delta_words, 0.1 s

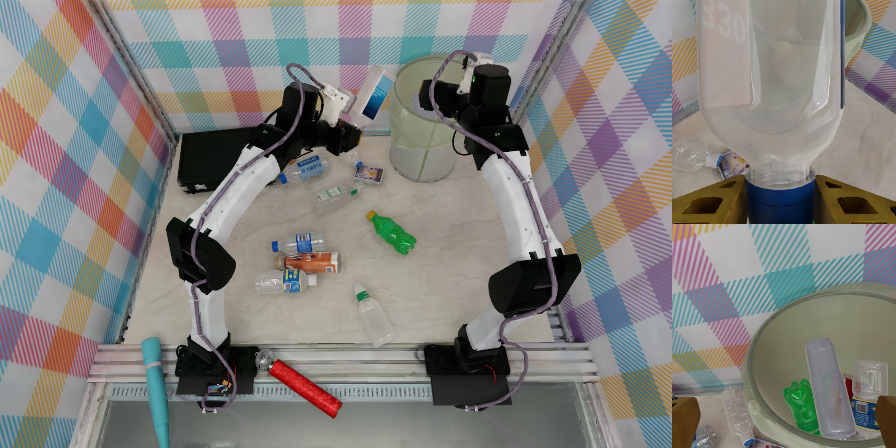R 240 567 664, -12 33 94, 97 22 5, 88. L 27 641 617, 70 48 53, 67 -17 -73, 29. Camera 970, -1 87 50, 100 2 0

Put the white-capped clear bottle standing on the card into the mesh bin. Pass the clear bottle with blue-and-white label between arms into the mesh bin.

R left 28 up 4 near 35 tipaway 1 ccw 3 tipleft 7 open 1 L right 0 tipaway 0 close 24
